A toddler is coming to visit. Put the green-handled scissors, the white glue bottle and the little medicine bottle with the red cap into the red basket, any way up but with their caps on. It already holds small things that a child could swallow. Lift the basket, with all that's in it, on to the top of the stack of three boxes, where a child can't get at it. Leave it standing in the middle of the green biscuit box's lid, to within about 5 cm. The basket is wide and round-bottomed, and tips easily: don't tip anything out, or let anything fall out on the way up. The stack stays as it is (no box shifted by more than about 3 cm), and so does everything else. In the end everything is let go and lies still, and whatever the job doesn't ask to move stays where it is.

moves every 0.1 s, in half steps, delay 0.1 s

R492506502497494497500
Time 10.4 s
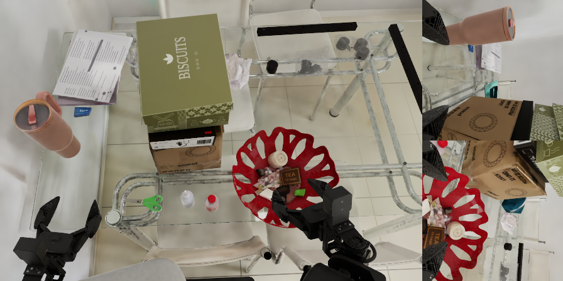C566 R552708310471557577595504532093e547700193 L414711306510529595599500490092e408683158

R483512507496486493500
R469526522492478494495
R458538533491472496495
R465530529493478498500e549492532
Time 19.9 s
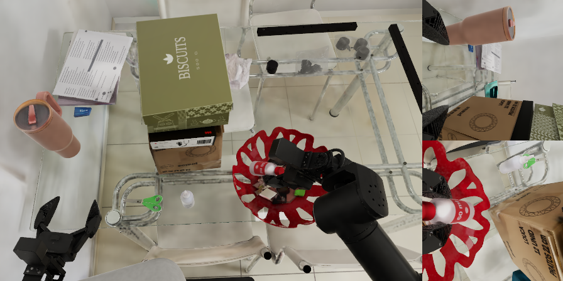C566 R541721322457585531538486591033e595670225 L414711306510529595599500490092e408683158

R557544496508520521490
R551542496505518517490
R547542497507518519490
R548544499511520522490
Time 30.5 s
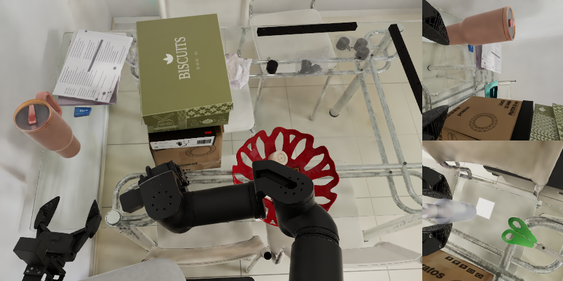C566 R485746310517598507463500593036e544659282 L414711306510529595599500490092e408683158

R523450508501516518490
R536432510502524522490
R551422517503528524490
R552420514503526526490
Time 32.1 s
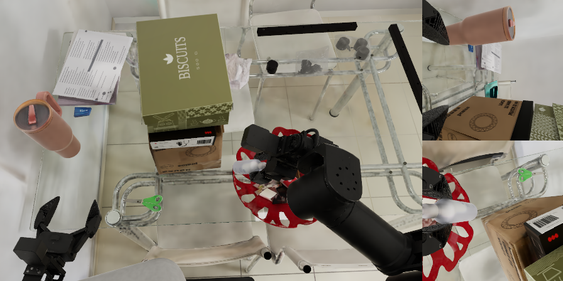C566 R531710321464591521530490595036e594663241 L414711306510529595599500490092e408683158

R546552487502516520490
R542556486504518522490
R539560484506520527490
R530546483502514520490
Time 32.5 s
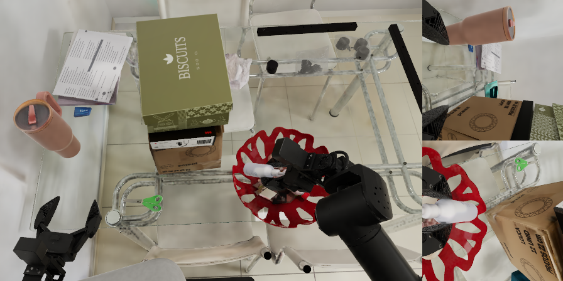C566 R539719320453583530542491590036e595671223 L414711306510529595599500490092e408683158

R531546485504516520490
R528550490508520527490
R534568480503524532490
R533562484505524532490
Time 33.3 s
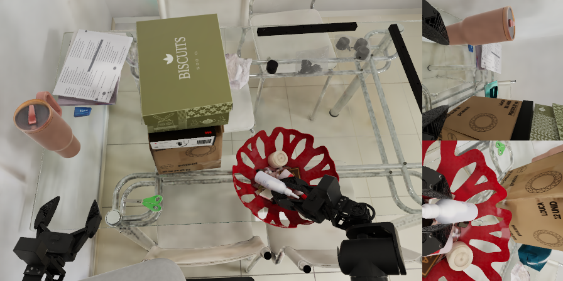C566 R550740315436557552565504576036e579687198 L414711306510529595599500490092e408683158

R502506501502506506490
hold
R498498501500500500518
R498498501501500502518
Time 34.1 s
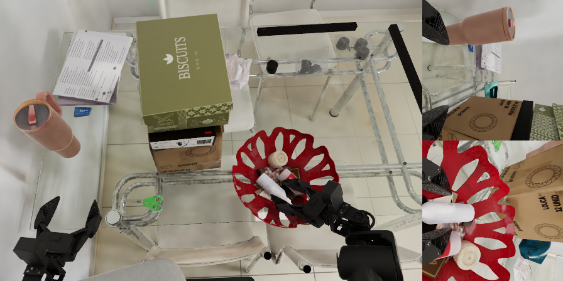C566 R550741315436554555568507573053e576688196 L414711306510529595599500490092e408683158

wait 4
R512474490
R522446481
R533426476
R535418471
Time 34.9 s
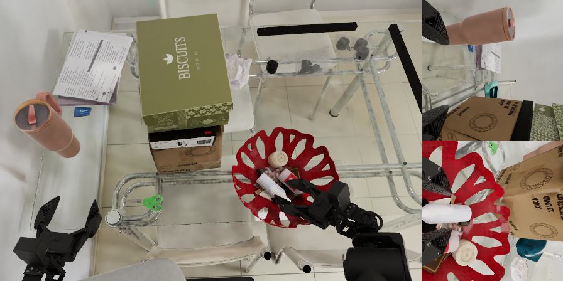C566 R553734313436554555568507573053e578686194 L414711306510529595599500490092e408683158

R524450483
R509486495
Re494506500
hold
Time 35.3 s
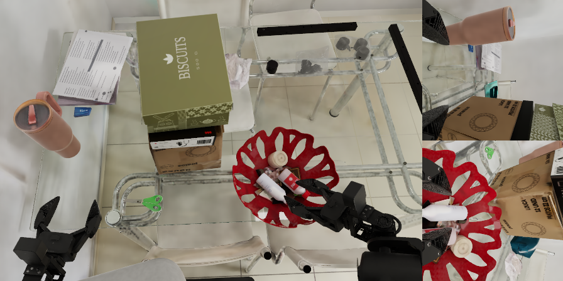C566 R557726310436554555568506573053e580684191 L414711306510529595599500490092e408683158

hold
hold
hold
R477500500499498498500
R454502501499494496500
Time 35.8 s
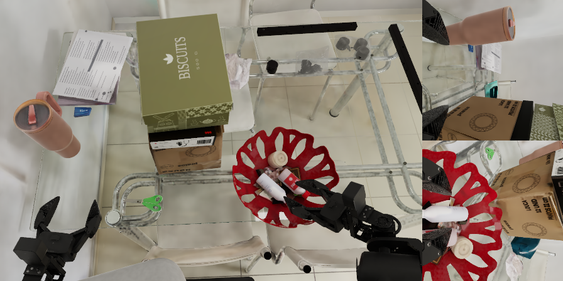C566 R556726310436554555568507573053e579684191 L414711306510529595599500490092e408683158

R432498501501490496500
R426494503501488496500
R426490503501486496500
R428488504502486493500
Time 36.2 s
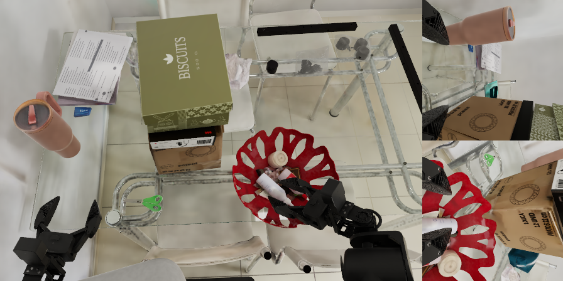C566 R544726310435556551564505577053e579685193 L414711306510529595599500490092e408683158

R426488503502486493500
R424486503503486495500
R424490503503486495500
R424492503502486493500
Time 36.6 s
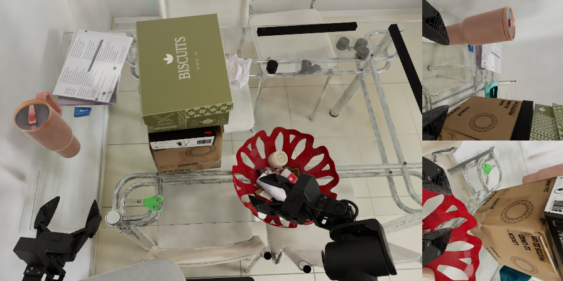C566 R529724311433559545557501582053e580685198 L414711306510529595599500490092e408683158

R424492503500486494500
R424498503501486496506
R424506503503488495507
R425512501500488494505
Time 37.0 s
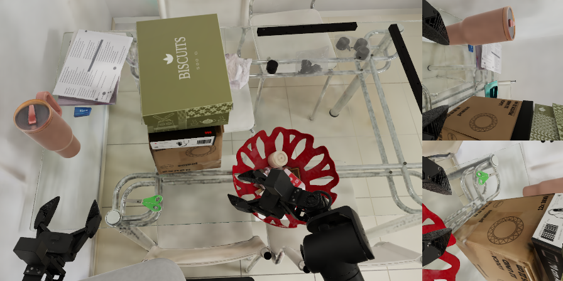C566 R515723312432562540550498587056e580687205 L414711306510529595599500490092e408683158

R427516498500488494507
R427522500501490496505
R428526496499490496500e470522534
R430532495497492497506
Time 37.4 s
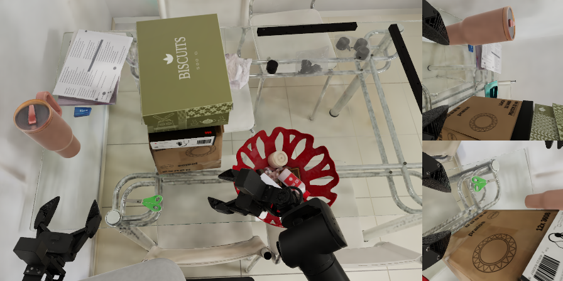C566 R501728312432565535543496590062e578689213 L414711306510529595599500490092e408683158

R428532496498492499505
R432534497497494497500
R434536496497494497505
R432536495497494497500
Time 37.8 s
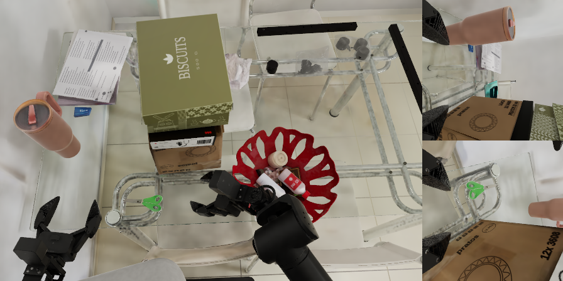C566 R488735312433567531539497592067e571693219 L414711306510529595599500490092e408683158

R434536494497494497500
R431534493497494497505
R434538494496494495505
R431536493495494497500
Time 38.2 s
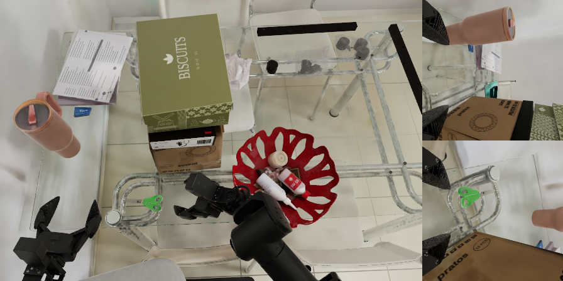C566 R475742311434570528536497593072e564697225 L414711306510529595599500490092e408683158

R438534495495494497500
R446532495497496497500
R455528496499496496500
R463522494
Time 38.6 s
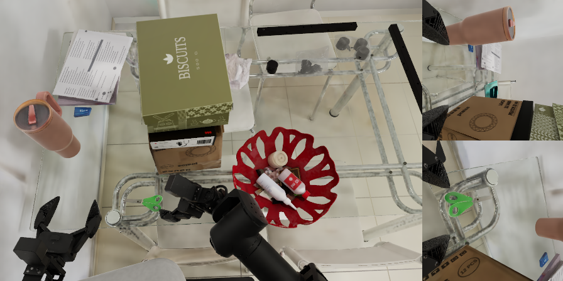C566 R464750310435572524533499594074e556699230 L414711306510529595599500490092e408683158

R472516498498498499500
R479514498
R482512501499498498500
R485512500
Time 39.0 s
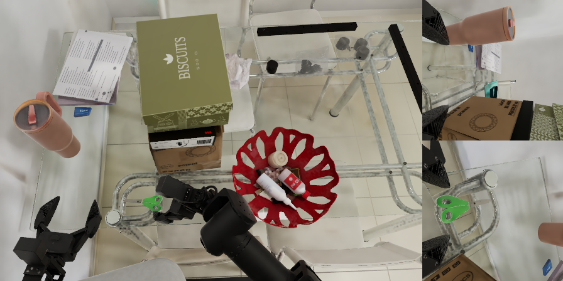C566 R459753310435573522532500595074e552699232 L414711306510529595599500490092e408683158

R485508500499498498500
R487508500
R487506500
R489508499500496500500
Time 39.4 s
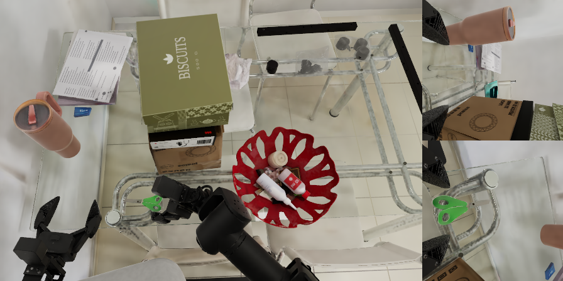C566 R457755310436574521532500595074e551699233 L414711306510529595599500490092e408683158

R489508499e502496514
R491504498
hold
hold
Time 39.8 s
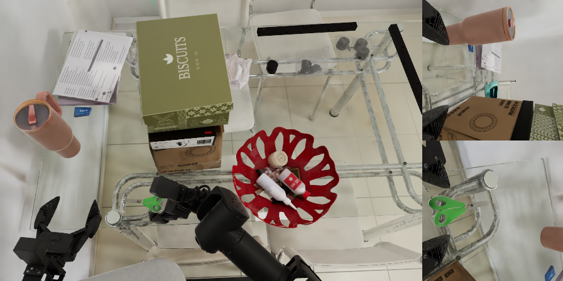C566 R455756310436574520530500595074e551699235 L414711306510529595599500490092e408683158

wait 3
R500510500
R501518502
R502520499
R499516498499500498494
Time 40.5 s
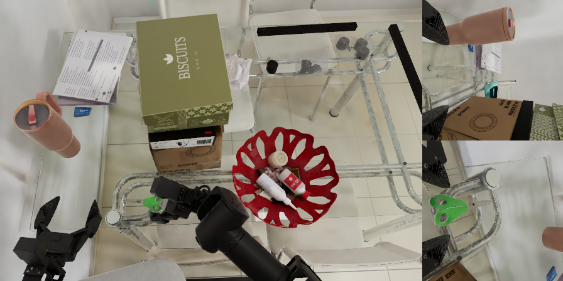C566 R456759310436574520530500595074e551699235 L414711306510529595599500490092e408683158

R499512496499500498494
R497510497
R498510499
R498508499
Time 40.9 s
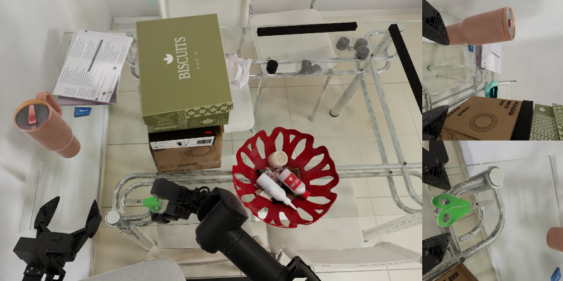C566 R456761310437575520530500595069e550699235 L414711306510529595599500490092e408683158

R498506499500500500494e507496508
R496504499500500500494e507496508
R500504500500500500489
R500502500500500500492
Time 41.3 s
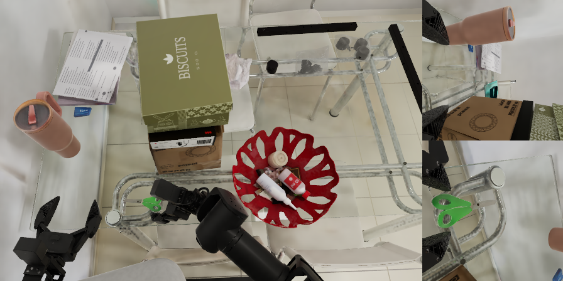C566 R456762310437575520530500595064e551699235 L414711306510529595599500490092e408683158

R499502498500500500476
R499502498500500500479
R502504499498500501485
R502504499498500501485
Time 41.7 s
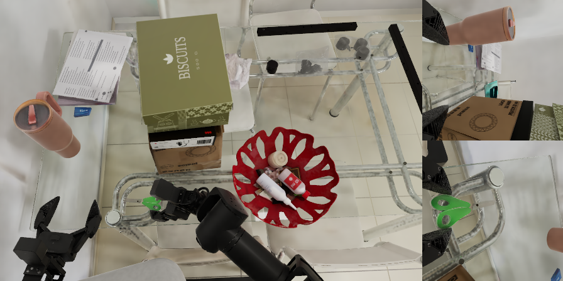C566 R455762310436574520530499595055e551699235 L414711306510529595599500490092e408683158

R504504499500500500485
R504504499
R503504497
R501504498
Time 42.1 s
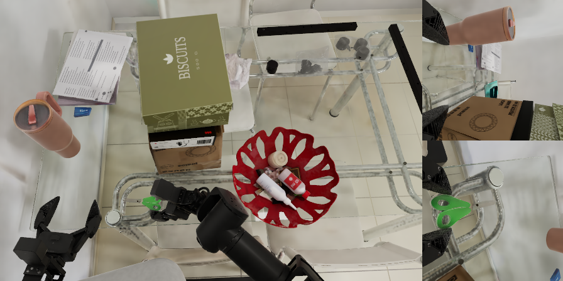C566 R455762310436574520530499596055e551699235 L414711306510529595599500490092e408684158

R502502499
R502502499
R502504499
R502502499
hold
R511482501499504498490 L515502502
R518464503 L531506506
R528446511502504501490 L546508509498504494492e465506516
R539436514504506505490 L553510512497506490492e452510522
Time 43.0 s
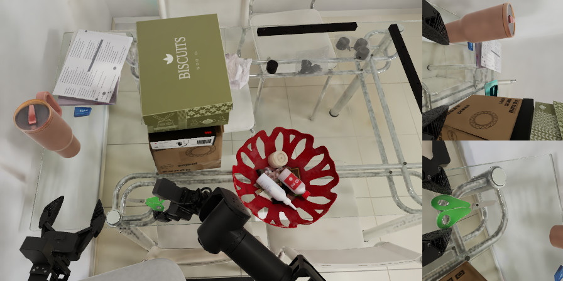C566 R459759310438576521532500595055e553698235 L418712306510529595600499490092e408684159

R545438512504506505490 L553510512498508492493
R546444509503504503490 L554510514495506489491
R547444511503504503490 L553510516494506487494e475520534
R551446512503506503490 L553504518496508487500e466520539
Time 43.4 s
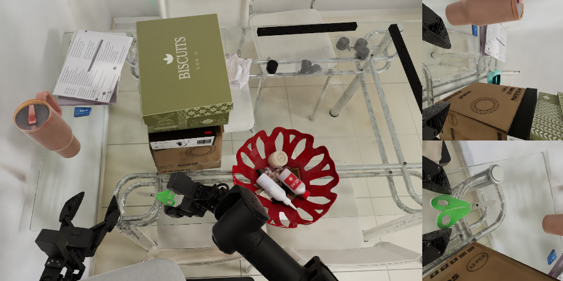C566 R470749311438575524536500593055e560696233 L428715309516531594599491486082e403687164

R531460508 L535506513496508493500
R533462507503504503490 L533506513495504491494
R543454504501504504490 L542506515493504490494
R557448510502506501490 L551506517492506486495e487522541
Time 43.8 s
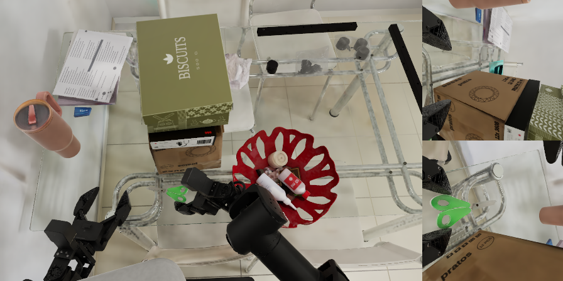C566 R479742312438574527539500592055e566694230 L436716311522534591597483482077e400690170

R534462509 L531500514495504491500e475512534
R533464507502504501490 L531504514494506493495
R546458501501506502490 L544506514491506490495
R559450508504508501490 L549502519490504488500
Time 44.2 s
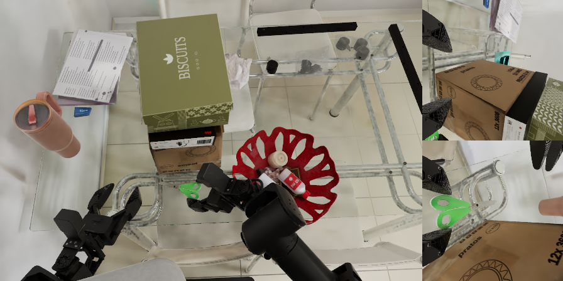C566 R489735313440574529543500590055e571692228 L444717314529537588595475480071e398694177

R535464506504506501490 L533500513493504492500e496516537
R536466502502506501490 L534498515491502492495e491514540
R548460501502508501490 L542506515488504493495
R562456507504510499490 L555500517489504491500
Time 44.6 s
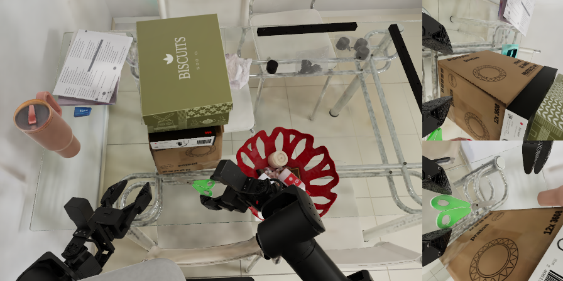C566 R499729313442574533548499587055e576690225 L452718316533542585592467480067e400698184

R537468504502506499490 L535498513494502493500
R538472503501508498490 L537498512492502494495e499510538
R550468500501510498490 L543506511488502493495e499512548
R564464504503512497490 L552504514488504493500
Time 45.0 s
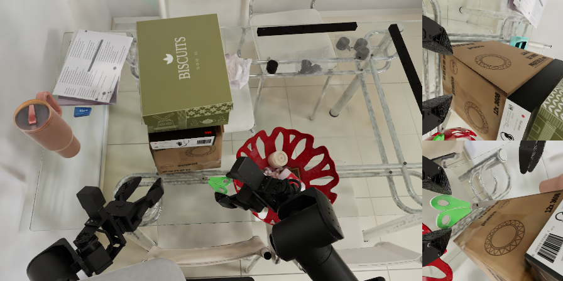C566 R510724314446576537555498584055e580687222 L461719319537546581590460482062e404701192

R540474503502508499490 L536502510493502496500
R542482502501510498490 L534498509494500495500e499504534
R556486500501512496490 L539504505491500496500e495504541
R568484503502514493490 L548506507489502497500
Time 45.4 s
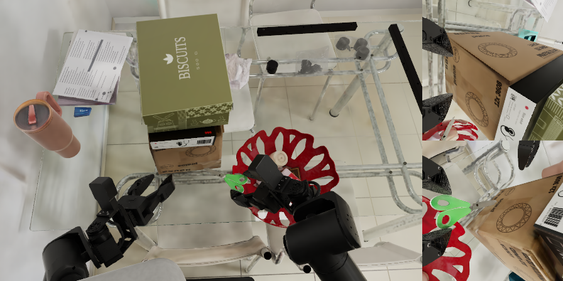C566 R521720314451577541561497579055e583686219 L469719320539550577588456484060e406703200

R545486504503510495490 L533502505493502498500
R543496504503510495490 L530500504495502497494e492500531
R557506504500514494490 L534506503491500498494e488500537
R568510505500518492490 L540508503491502498495
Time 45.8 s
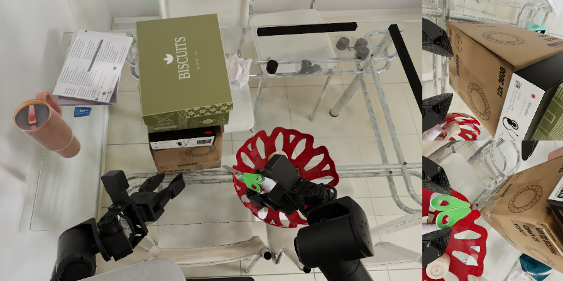C566 R533720314459579545568494573055e585684215 L476720321540554574587453487057e408704206

R543504506500512494490 L530504504
R539512505500510494490 L526504503496500499500
R552524508502512493490 L530506502492500500500e492498536
R560532507500516492490 L539502499491500498500e485496542
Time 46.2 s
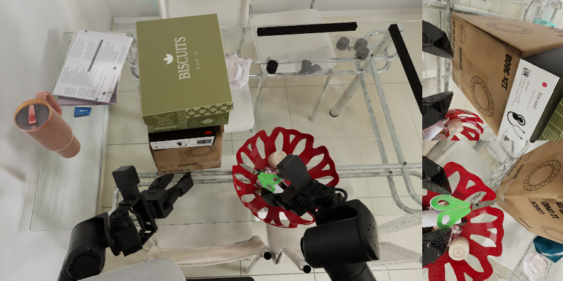C566 R545724315468582548575490566055e585683212 L482721322541557571587451489054e409704211

R537520504501510496490 L523504502
R526526505501508496490 L527506499496502501500
R533544507500512494490 L529508500494500500500
R533550505501512496490 L533504499493500498500e495496533
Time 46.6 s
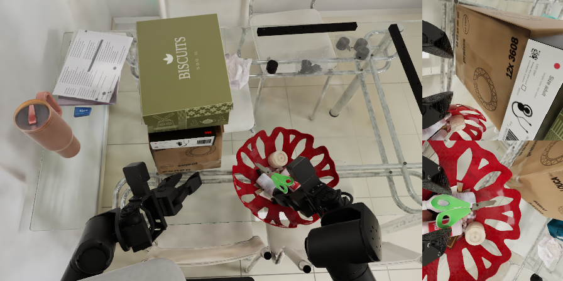C566 R555731316478583550580486558055e584684209 L487722322541560569587451491054e409704217

R515546502499506498490 L535506498494500500494e490494538
R506542500500504500490 L537510498492502502494
R497522503 L543508496492502500494
R494506500 L539506499494500500500e509494533
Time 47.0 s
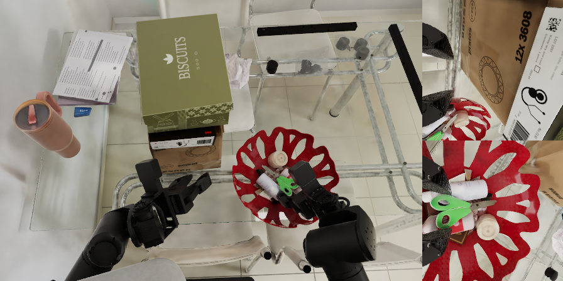C566 R559740316482584551583485554055e582686206 L494724322541564565587450494049e410703223

R493494504502500499517 L535508498494500500500e498492536
R493492506502500499517 L530510497494502502500
R490492507502498501514 L529508498494500502500
R492492507502498501506 L529504498494500502500
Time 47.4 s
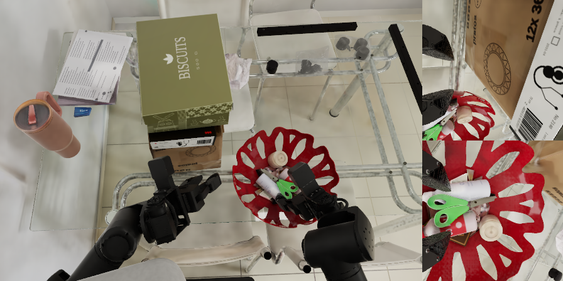C566 R559741316483584551583485553067e581686206 L501725321541567563587450497047e412702228

R512472505500504508500 L527504499496500499500e495490535
R531450506500508515500 L525506499496500499500e486488539
R553442516500510515500 L516510497
R557448519500508515500 L514506498497500503500
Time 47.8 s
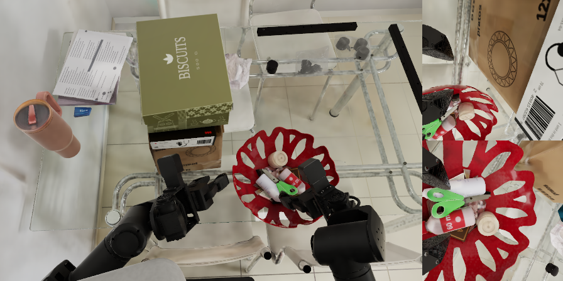C566 R562735316478583551585492551070e582686207 L506726321541568560586450499047e413701233

R564452521500510513500 L512504499e495492524
R544468514500508506500 L510500499e485488527
R543464512499510511496 L506506500
R546458509497512520500 L510506499498502501500
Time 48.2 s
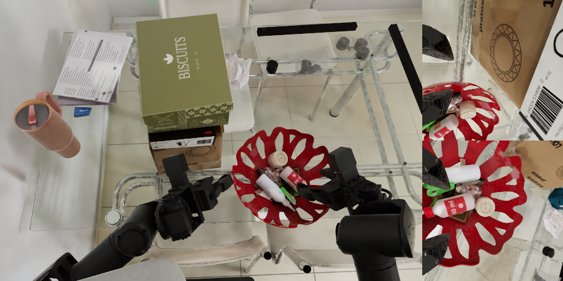C566 R572727319473582551589500547070e585683210 L508727321540569560587450500047e413700237

R558454514501514516500 L510504499
R548468509502518520489 L515502500498500499500e497490524
R545482504501526527490 L516504499496500499500e496488528
R542496502500528529487 L514508498
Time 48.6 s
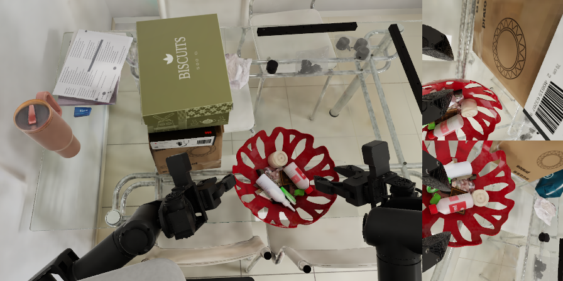C566 R581720320467578554592514536063e586682212 L511727321541570558586449501047e413699239

R540506503501528527491 L512508499497500503500
R543514504501528527490 L516508497
R540518503501528527493 L517504501496500499500e501488525
R526510503501518516495 L510504499e491486528
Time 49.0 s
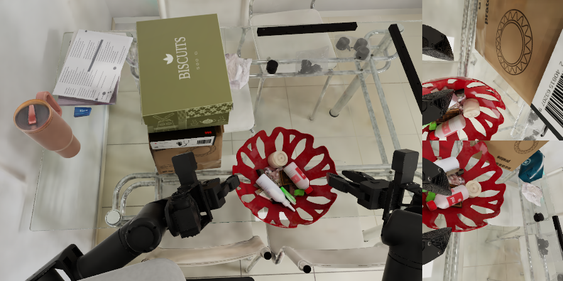C566 R590722321464571561593532517050e581687214 L514729320541572556586450502047e415698242

R518510505502514514500 L503504503
R521512507502514514500 L506508500
R522516504500514515500 L508506500
R516508506501512510500 L508502500498500501500e495490520
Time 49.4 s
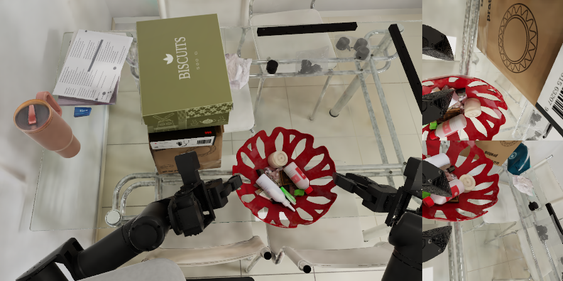C566 R594725321464566565590542507047e578689215 L515730321540573555587450503047e414696245

R510508505500510508500 L506502500e492486523
R506510505500506506500 L501504502
R505510503501506504500 L502508499498500501500
R503510503501506504500 L502506501
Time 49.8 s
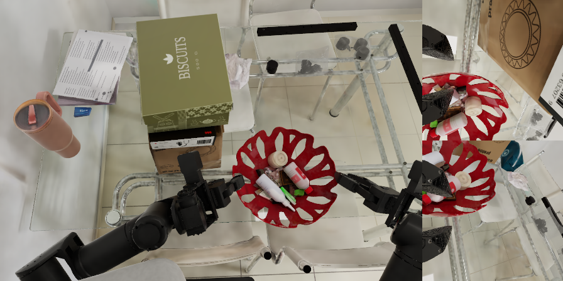C566 R596728322464564568588547502047e576690217 L516730320540573555587450503047e414694248

R503510503500504506500 L505504503e492490515
R506508505501504504500 L506502500e491488519
R503504503
hold
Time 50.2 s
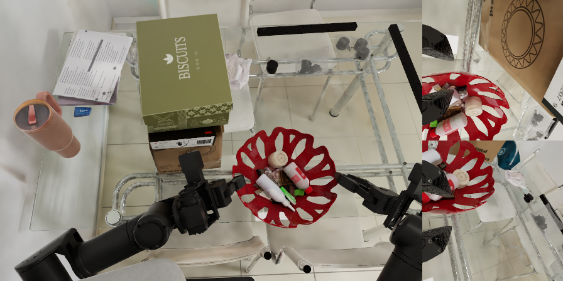C566 R597730322464563569587550500047e575691218 L517731321540574554586450504047e413693250

hold
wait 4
R495510504
R488522508
R479534508 L508514506499500498500
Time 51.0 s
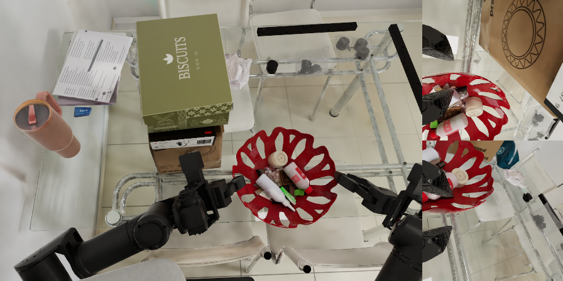C566 R597731323465563569587549499047e574692218 L517731320540574554587450503047e413693250

R474540510499500502500 L517528510
R483526505 L512520505e506490515
R485520504 L513518502e505490517
R489520505 L515522508
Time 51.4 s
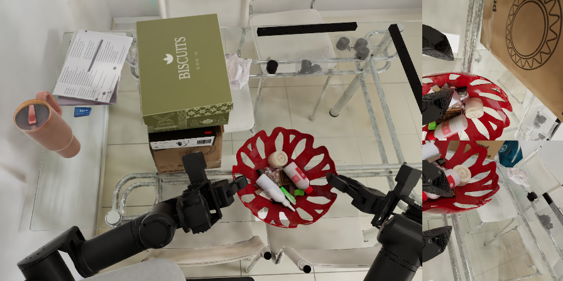C566 R593737324465563569587550499047e570694218 L519735322541573554586449504047e415692251

R485524504 L514526506
R487518504 L516518504
R490510503 L509510504
R492508502 L509506502e501492512
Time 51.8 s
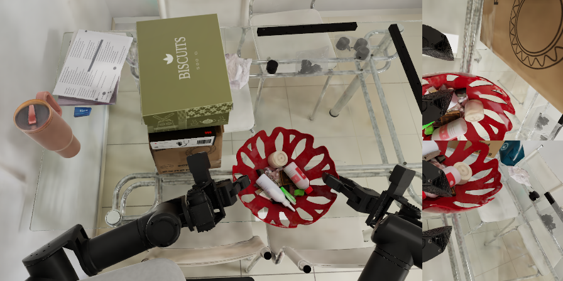C566 R591740325465563569587550499047e569695219 L522740323541574554586449504047e417692253

R494510502 L507506502e502490514
R492510502501498502500 L507508502
R492510502 L505512503
R492508502 L509508502
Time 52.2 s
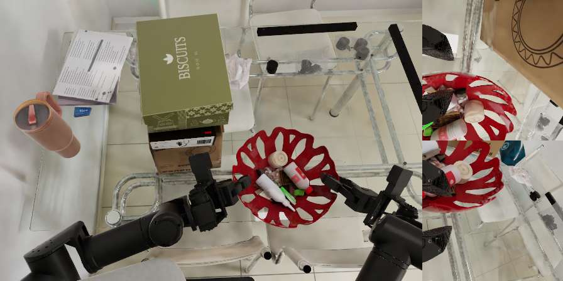C566 R591742326464562569586550499047e568695219 L523741324541574554586449504047e417690254

R492508502 L509506502
R494506500 L507504502e501490512
R496504499500500500460 L504500501499500498460e500492513
R496502499500500500460 L502500499500502500460
